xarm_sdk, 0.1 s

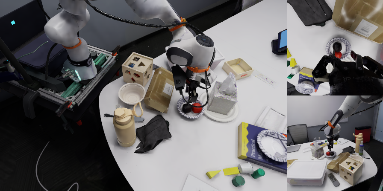R 640 38 108, 2 1 -100, -45 89 0, 67. Camera 662 -571 834, -26 56 -79, 91 42 0
arm.set_servo_cartesian([640.4, 37.7, 108.0, 179.9, 1.4, -153.1])
arm.set_gripper_position(651)

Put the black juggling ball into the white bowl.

arm.set_servo_cartesian([652.3, 21.1, 92.0, 179.8, -0.2, -151.0])
arm.set_gripper_position(648)
